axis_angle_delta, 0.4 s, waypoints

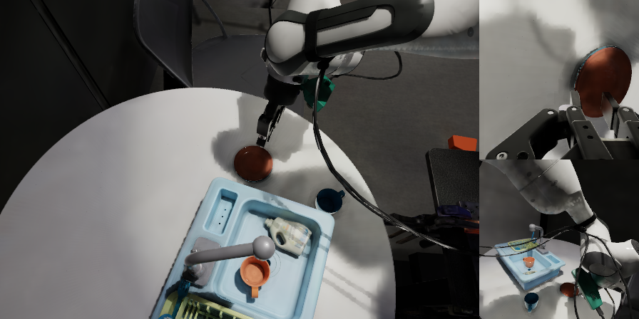R 628 -270 51, 19 43 -88, 34 81 48, 24. Camera 652 127 721, 4 -45 -89, -100 -10 0

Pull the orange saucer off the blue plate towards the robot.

position: 0.2 0.1 -3.4; rotation: -0.74 0.31 -0.60 0.1; gripper: 2.4
